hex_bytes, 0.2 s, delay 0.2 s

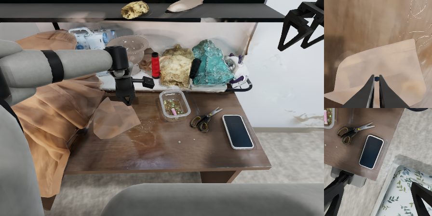R 354 188 416, -15 98 13, 93 9 35, 89. L -134 457 468, 2 100 1, 20 1 -98, 6. Base. Camera 527, 0 72 69, 100 -1 0

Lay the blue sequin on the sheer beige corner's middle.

80080080080080080002A72C83086F7F07FB812F6D800800800
